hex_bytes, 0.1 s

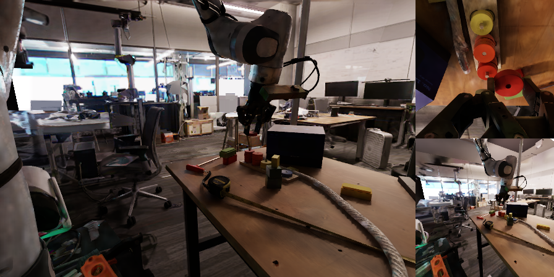R 147 132 696, -11 95 28, -91 2 -41, 35. Camera 269, 0 22 98, 100 2 0

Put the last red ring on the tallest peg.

7CC7D68977ED7FD7BCFF8
